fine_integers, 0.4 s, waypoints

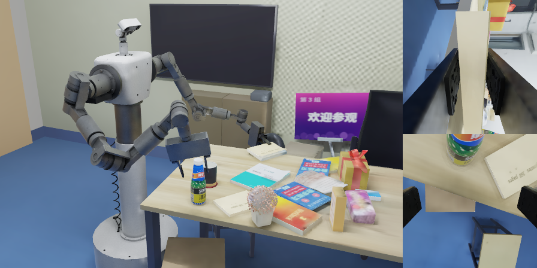R 530 -378 205, 8 31 -95, 92 34 19, 94. L 687 470 25, 74 -65 -17, 13 -11 99, 19. Camera 1034 -1675 877, -32 88 -34, 94 34 0
53035,-37763,20459,-16755,-24793,-4652,9400,68739,46988,2498,16209,7402,6149,1920

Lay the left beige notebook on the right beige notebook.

53046,-37762,20471,-16787,-24787,-4672,9384,68693,46570,4578,16940,7524,5829,0
